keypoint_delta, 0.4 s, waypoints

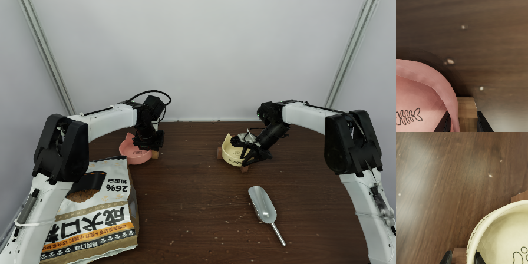R 162 617 600, -60 79 -13, -22 0 98, 24. L -174 623 674, 3 93 36, 100 0 -9, 26. Camera 669, 0 63 78, 100 0 0

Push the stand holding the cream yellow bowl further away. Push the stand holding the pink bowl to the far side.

R500501498505500480497501519 L500501497519501496484501500
